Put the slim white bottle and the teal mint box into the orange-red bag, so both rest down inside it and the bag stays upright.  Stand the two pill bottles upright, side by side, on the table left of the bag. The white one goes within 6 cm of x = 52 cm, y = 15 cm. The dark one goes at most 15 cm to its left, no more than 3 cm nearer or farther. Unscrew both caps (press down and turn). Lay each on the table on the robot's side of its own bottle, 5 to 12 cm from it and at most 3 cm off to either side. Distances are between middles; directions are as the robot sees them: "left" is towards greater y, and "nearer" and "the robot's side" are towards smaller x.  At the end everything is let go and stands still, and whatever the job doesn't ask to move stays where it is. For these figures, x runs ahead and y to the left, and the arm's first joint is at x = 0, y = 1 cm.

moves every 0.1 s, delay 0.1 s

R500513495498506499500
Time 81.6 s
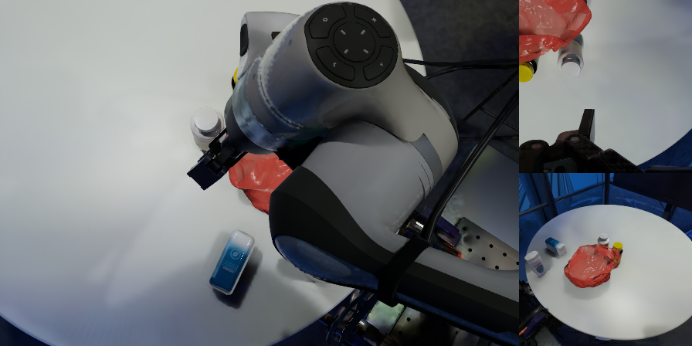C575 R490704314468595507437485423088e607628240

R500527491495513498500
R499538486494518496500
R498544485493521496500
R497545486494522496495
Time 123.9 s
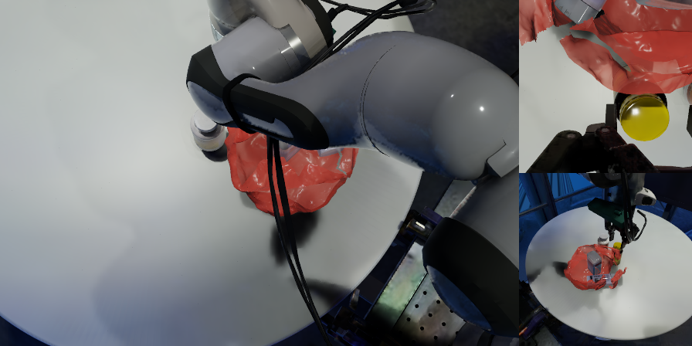C575 R496768361501600499438500421058e558641281

R496513507
R496510507
R496508507
R496507507
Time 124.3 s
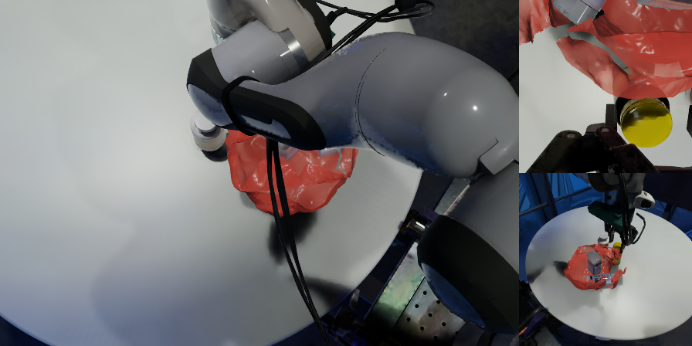C575 R496770361501600499438500421058e557642282

R496507507
R497507506
R497505505500499501460
R497502504500499501460
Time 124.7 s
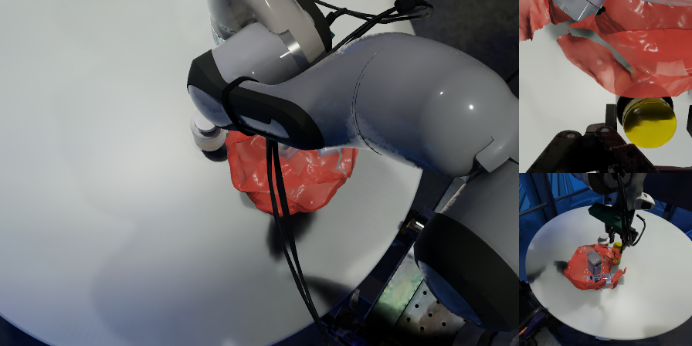C575 R495772361501600500438500421056e557642282

R497500503500500500460
R498498502500500500460
R498499500500500500460
R499499500500500500460
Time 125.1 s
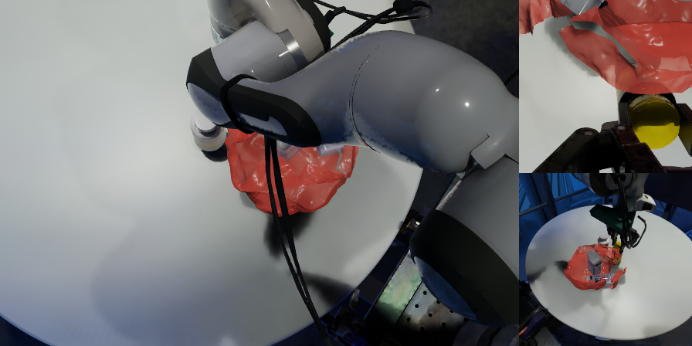C575 R495772362500600500439500421040e556643283

R500498499499500500460
hold
hold
R502499499
R502499498
R501499498
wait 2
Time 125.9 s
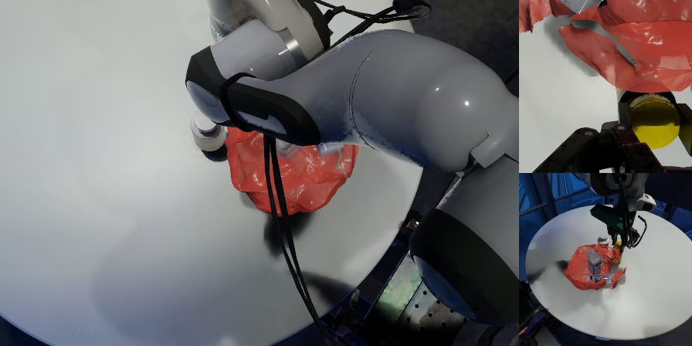C575 R495772362500600500439500421040e556643283

hold
hold
hold
R493494504
R484488509
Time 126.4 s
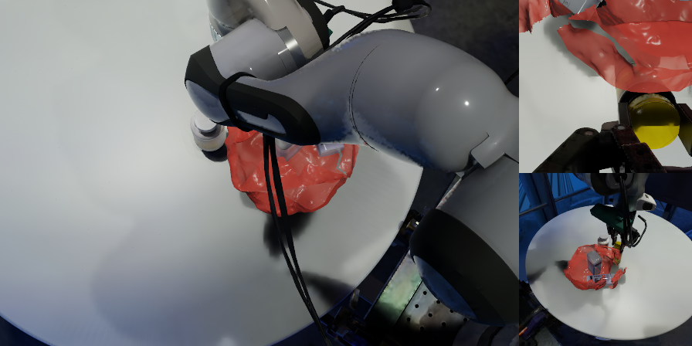C575 R494772362500600499439499421040e556643283

R473484515501502500490
R465484520501503500490
R459487520501507499490
R456491519500510499490
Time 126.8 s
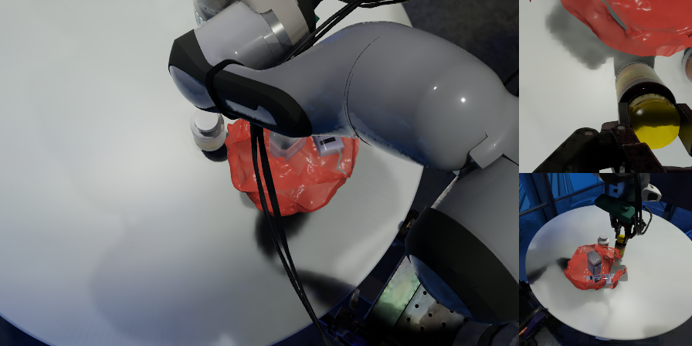C575 R488766365499600499439499421040e555645284

R453495512500512498490
R451497504501513498490
R452500493501514498490
R455501483501514498490
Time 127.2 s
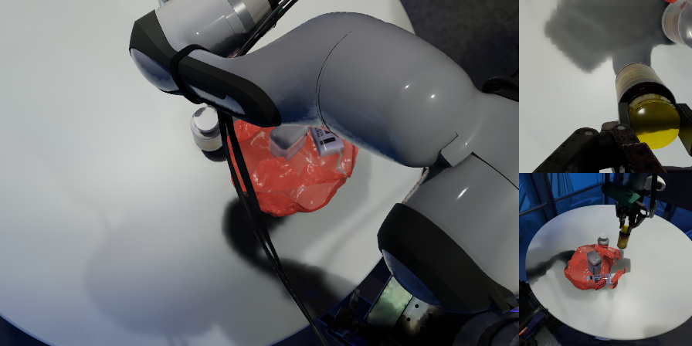C575 R475762368499600498431498427040e550649286

R460502475501514498490
R465503471502514499490
R470503467502514499490
R475503464502514499490
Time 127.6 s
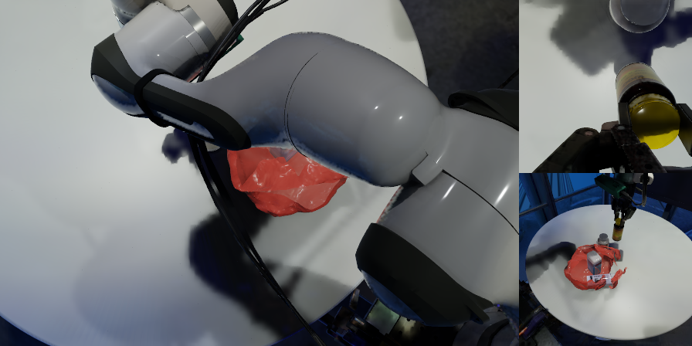C575 R463762359499600498423498436040e545652284

R479502462502514499490
R484502459502515499490
R490502457501515499490
R495501455502515499490
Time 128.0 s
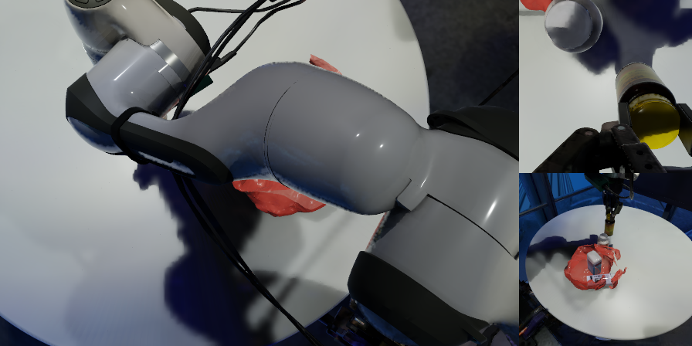C575 R455763348500600498416499446040e542651279

R500499453502514500490
R503498453502514500490
R505497452503514501490
R506497452503515501490
